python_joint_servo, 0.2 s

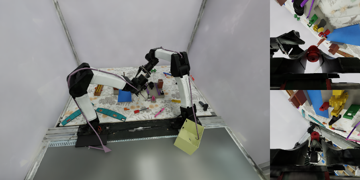R joints 22 127 113 -76 -50 37, 316 -17 173, -28 72 -64, -36 -69 -62, 50. L joints -66 90 54 -14 -36 92, 277 12 155, 76 -24 -60, -29 71 -65, 42. Camera -381 67 707, 73 -6 -69, -8 -100 0
right.servo_j([0.379, 2.210, 1.970, -1.332, -0.870, 0.642])
right.gripper.move(0.050)
left.servo_j([-1.143, 1.566, 0.951, -0.238, -0.624, 1.605])
left.gripper.move(0.042)

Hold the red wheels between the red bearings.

right.servo_j([0.415, 2.192, 1.897, -1.251, -0.859, 0.697])
right.gripper.move(0.051)
left.gripper.move(0.000)
